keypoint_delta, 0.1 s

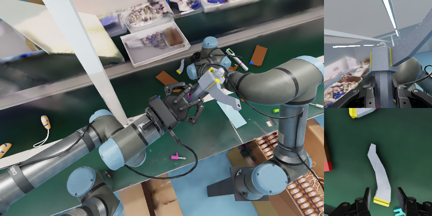R 244 987 730, 1 100 -1, 77 0 64, 53. L 106 435 287, 81 -9 58, 59 23 -78, 32. Camera 1008, -2 89 46, 100 2 0

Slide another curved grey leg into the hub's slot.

R500514501505501503498500497 L500500500481493525518507476
